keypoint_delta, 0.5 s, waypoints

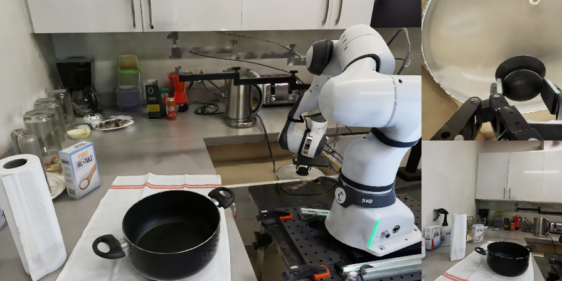R 452 713 1252, 7 92 39, -99 0 16, 46. Camera 795, 0 41 91, 100 0 0

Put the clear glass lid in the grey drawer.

R500500496515501496483500501
